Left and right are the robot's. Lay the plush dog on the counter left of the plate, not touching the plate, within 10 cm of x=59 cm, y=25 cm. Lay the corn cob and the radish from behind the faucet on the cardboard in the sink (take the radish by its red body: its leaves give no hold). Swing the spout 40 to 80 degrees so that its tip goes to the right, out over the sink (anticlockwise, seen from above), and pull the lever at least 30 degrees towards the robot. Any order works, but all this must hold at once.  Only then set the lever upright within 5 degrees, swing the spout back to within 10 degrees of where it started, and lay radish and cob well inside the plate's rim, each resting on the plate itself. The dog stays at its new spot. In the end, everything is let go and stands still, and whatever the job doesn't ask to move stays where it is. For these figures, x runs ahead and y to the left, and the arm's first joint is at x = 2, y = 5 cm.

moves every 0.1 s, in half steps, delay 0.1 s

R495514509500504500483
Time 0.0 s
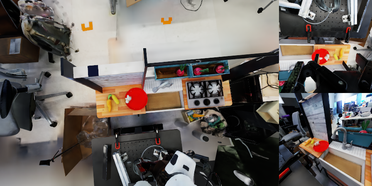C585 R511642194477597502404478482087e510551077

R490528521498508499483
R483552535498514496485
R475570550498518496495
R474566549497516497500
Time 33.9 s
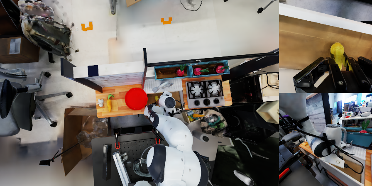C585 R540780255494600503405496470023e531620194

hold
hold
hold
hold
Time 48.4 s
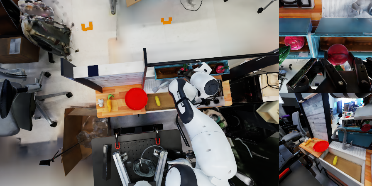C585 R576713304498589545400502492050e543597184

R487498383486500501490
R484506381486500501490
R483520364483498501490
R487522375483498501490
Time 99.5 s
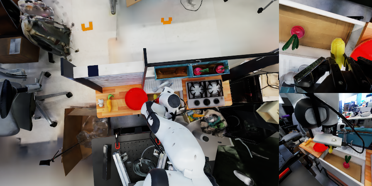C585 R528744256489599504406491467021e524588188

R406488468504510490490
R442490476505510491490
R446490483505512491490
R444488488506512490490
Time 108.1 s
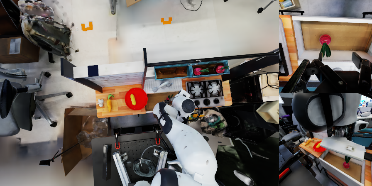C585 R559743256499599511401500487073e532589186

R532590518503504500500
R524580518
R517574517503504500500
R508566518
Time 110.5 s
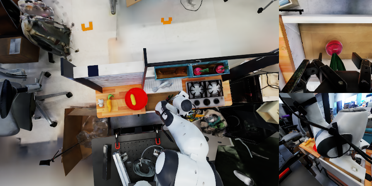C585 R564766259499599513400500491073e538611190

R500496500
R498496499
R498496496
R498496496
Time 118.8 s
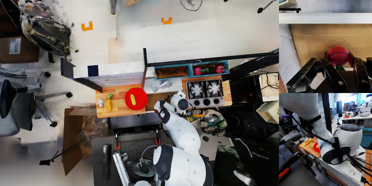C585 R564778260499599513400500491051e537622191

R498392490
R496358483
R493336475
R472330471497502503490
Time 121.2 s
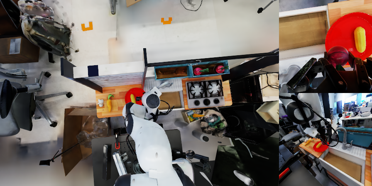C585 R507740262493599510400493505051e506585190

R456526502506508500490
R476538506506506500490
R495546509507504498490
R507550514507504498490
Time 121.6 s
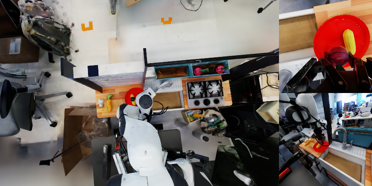C585 R500743260493599510401492507051e503586191

R507550517507504498490
R506546518508504499490
R503538518508504499490
R503534518507504501490
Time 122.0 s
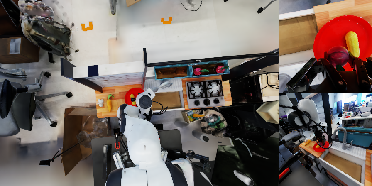C585 R501748260493599510401493507051e503590192

R501532517507504501490
R501532517507502501490
R501532517507502501490
R501528517507502501490
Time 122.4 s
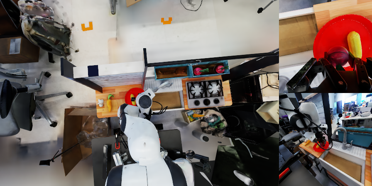C585 R501751261493599509401493507051e503593193

R503524515507502501490
R501518514507502501490
R501516514507502501490
R501514514507502501490
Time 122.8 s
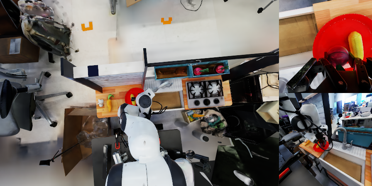C585 R501752261493599509401493508051e503594194

R502512513507502501490
R499512510507502501490
R498510506
R497506503
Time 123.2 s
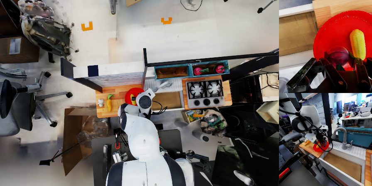C585 R501754262494599512401493509051e503596194

hold
hold
R502496501
R500496500
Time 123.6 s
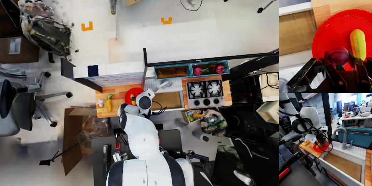C585 R501754263493599513401492508051e503597195

hold
R500496497
R500498497
R500498497
R500498497
R500498497
R500498497
R500498497
R500498497
R500498497
R500498497
R500498497
R500498497
R500498497498500499515
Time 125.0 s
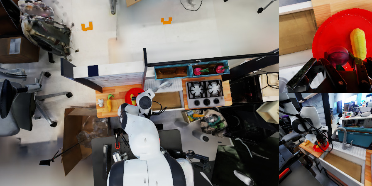C585 R501754263493599513401492508051e503597195

R500498497498500499515
R500498497498500499515
R500498497498500499509
R500498497
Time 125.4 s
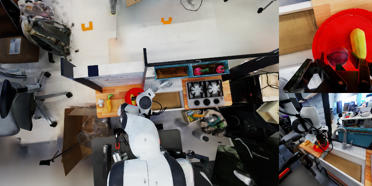C585 R501754263493599513401492508066e503597195

R500498497
R501498496
R503498497
R504498495
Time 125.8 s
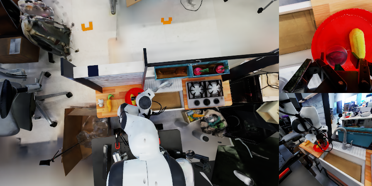C585 R501754263493599513401492508066e503596195

R503500497
hold
R501482498
R500464497
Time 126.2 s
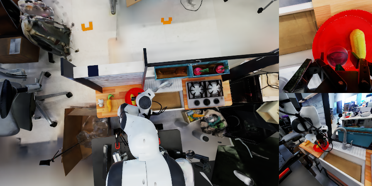C585 R501753262494599513401493508066e502595194

R500430494
R499404489
R500382479
R501370469
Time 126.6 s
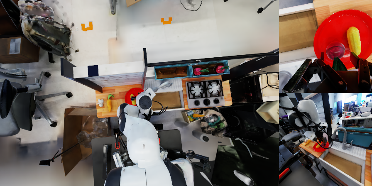C585 R501743263494599513401493508066e502587191

R500378463
R502392462
R502418464
R501440472
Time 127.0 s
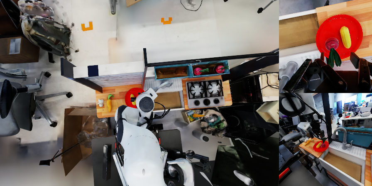C585 R502727259494599513401493508066e501574183

R500466482
R501484490
R500496497
hold
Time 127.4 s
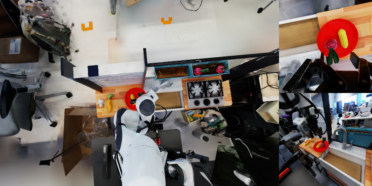C585 R502722256494599512401493509066e501569179

R499502504
R500502506
R500502506
R500502506
R500502506
R500502506
R500502506
R500502506
R500502506
R500502506
R500502506
R500502506
R500502506
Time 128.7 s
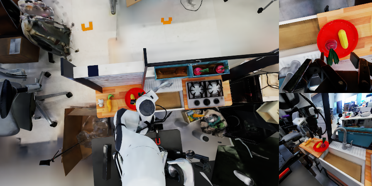C585 R502722256494599512401493509066e501569179

R500502503
hold
hold
hold
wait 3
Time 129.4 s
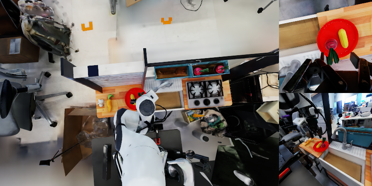C585 R502722256494599513401493509066e501569179

hold
hold
hold
hold
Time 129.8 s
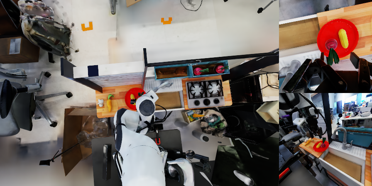C585 R502722256494599513401493509066e501569180

hold
hold
hold
hold
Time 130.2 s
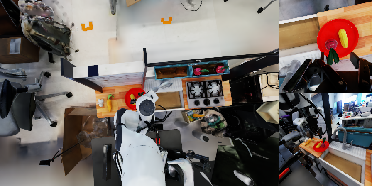C585 R502722256494599513401493509066e501569180

hold
hold
hold
hold
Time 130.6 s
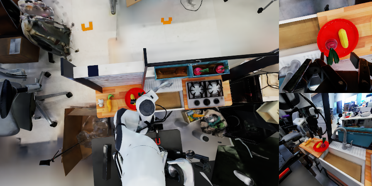C585 R502722256494599513401493509066e501569180

done
